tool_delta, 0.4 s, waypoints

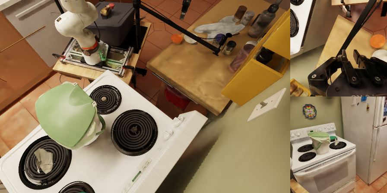R 197 542 745, -16 95 -27, 23 31 92, 26. Camera 826, 1 89 45, 100 -1 0

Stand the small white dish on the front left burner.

R430639565524486474499
